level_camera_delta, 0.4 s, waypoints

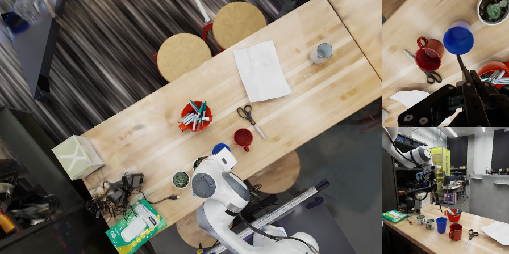R 106 1155 -21, 21 96 19, -97 19 12, 5. Camera 1439, 0 100 9, 100 0 0

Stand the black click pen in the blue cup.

R507581495501499504496
